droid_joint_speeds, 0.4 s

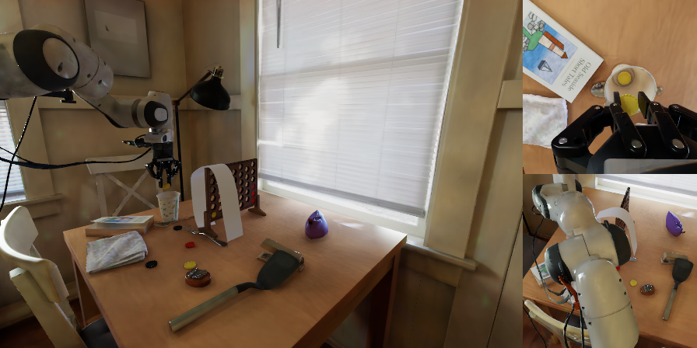R joints 42 49 -9 -66 9 114 123, 614 453 156, -2 2 -100, 100 0 -2, 31. Camera 184 -509 429, 69 69 -23, 70 -71 0

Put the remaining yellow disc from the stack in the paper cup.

[-0.02, -0.01, 0.03, -0.01, -0.03, 0.01, 0.01, 1.00]
